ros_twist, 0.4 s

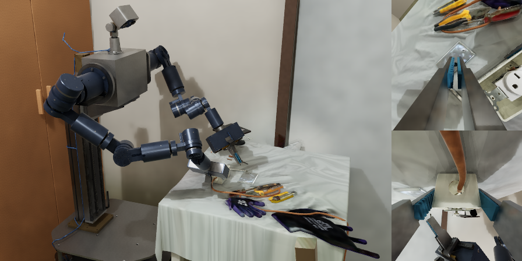R 499 -43 33, 7 76 -65, -100 9 0, 61. L 576 44 83, 60 -21 -77, -63 -72 -30, 5. Camera 994 -1677 871, -32 88 -34, 94 34 0

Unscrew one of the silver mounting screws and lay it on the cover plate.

right_twist: {linear: {x: 0.000, y: 0.000, z: 0.000}, angular: {x: 0.00, y: 0.00, z: 0.00}}
right_gripper: {position: 0.053}
left_twist: {linear: {x: 0.029, y: -0.003, z: -0.025}, angular: {x: 0.24, y: -0.22, z: -0.62}}
left_gripper: {position: 0.000}
